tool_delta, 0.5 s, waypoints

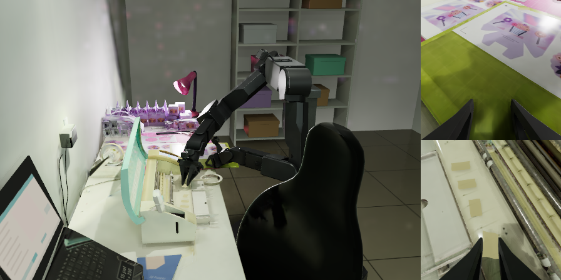R -103 743 1515, -24 74 -63, -94 -1 34, 19. L 0 789 1841, -65 50 57, 67 2 74, 45. Camera 805, 0 34 94, 100 0 0

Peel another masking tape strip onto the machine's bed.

R497496504500499500496 L488498500500496500501
